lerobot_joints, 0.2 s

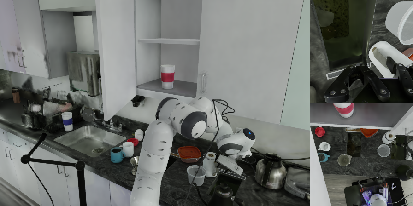R joints -76 12 38 -127 32 138 -50, 494 -288 106, 36 31 -88, 17 90 39, 49. Camera -708 -267 887, 90 30 -31, 31 -95 0
{"j1.pos": -76.5, "j2.pos": 11.7, "j3.pos": 38.4, "j4.pos": -126.6, "j5.pos": 31.8, "j6.pos": 137.5, "j7.pos": -49.8, "grip.pos": 55}

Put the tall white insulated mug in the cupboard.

{"j1.pos": -79.8, "j2.pos": 9.4, "j3.pos": 40.5, "j4.pos": -128.7, "j5.pos": 37.0, "j6.pos": 137.0, "j7.pos": -68.2, "grip.pos": 55}
